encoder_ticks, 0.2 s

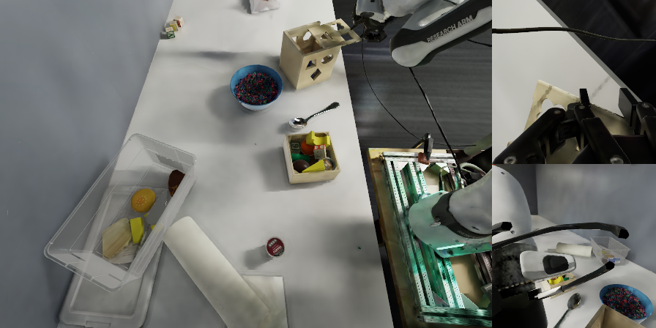R joints -6 9 -67 -139 -34 180 -77, 584 206 137, 61 5 -79, -58 -65 -49, 36. Camera -180 526 627, 45 5 -89, 6 -100 -2
1978,2153,1281,463,1656,4096,1175,36

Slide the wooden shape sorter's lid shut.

1975,2163,1283,482,1650,4079,1189,36
